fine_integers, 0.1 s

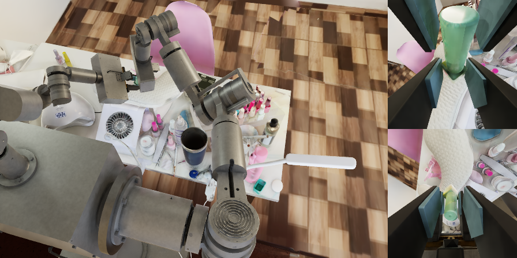R 477 -9 264, 24 24 -94, -83 -46 -33, 28. L 477 20 227, 55 -50 -67, -82 -46 -34, 29. Camera -119 -345 1049, 49 13 -86, 25 -97 0
47687,-897,26422,-24295,14001,-1208,2835,47742,2020,22673,22846,-15678,12291,2867

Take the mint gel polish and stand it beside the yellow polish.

48360,-3016,27206,-24523,13702,-1263,2773,46758,4589,22843,22928,-15588,12298,856
